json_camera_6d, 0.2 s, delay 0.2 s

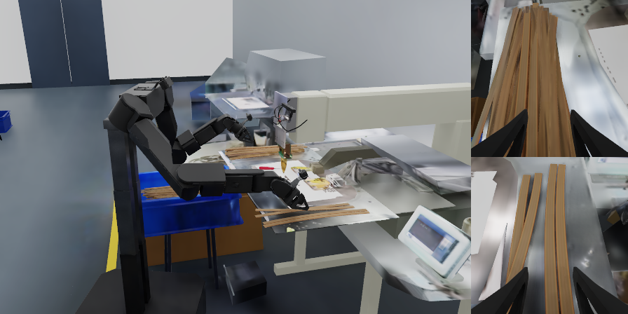R 260 183 1612, 73 56 39, 25 32 -91, 49. L 80 -92 2255, 75 58 32, 13 36 -93, 47. Camera 776, 0 -94 -34
{"right": {"position": [0.260, 0.183, 1.612], "rotation": [0.639, -0.763, -0.096, 0.247, 0.322, -0.914], "gripper": 0.049}, "left": {"position": [0.080, -0.092, 2.255], "rotation": [0.652, -0.733, -0.193, 0.126, 0.356, -0.926], "gripper": 0.047}}

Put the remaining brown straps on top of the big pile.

{"right": {"position": [0.182, 0.151, 1.607], "rotation": [0.578, -0.795, -0.182, 0.158, 0.329, -0.931], "gripper": 0.049}, "left": {"position": [0.048, -0.093, 2.220], "rotation": [0.564, -0.794, -0.226, 0.101, 0.339, -0.936], "gripper": 0.048}}
